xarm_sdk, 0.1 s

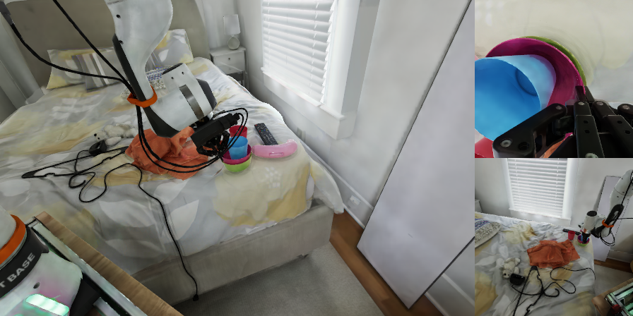R 580 16 49, 22 -18 -96, -79 54 -28, 2. Camera 44 -428 535, 67 47 -58, 52 -85 -9
arm.set_servo_cartesian([579.7, 16.0, 49.4, -163.8, -1.2, -124.7])
arm.set_gripper_position(24)

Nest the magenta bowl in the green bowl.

arm.set_servo_cartesian([579.8, 15.5, 49.5, -163.7, -1.2, -124.8])
arm.set_gripper_position(0)
